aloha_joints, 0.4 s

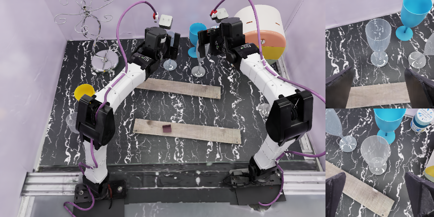R joints 14 98 86 -18 -1 1, 489 -178 239, 84 22 -49, 25 -97 0, 91. L joints -35 115 102 -11 -14 -5, 507 5 237, 87 -31 -38, -34 -94 0, 80. Camera -174 47 962, 47 -1 -88, -8 -100 -3
[-0.603, 1.999, 1.788, -0.186, -0.239, -0.087, 0.88, 0.246, 1.707, 1.507, -0.311, -0.017, 0.010, 0.99]

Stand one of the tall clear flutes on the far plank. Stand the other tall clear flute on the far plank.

[-0.539, 2.116, 2.020, -0.308, -0.056, -0.009, 0.96, 0.246, 1.707, 1.507, -0.311, -0.017, 0.010, 1.00]
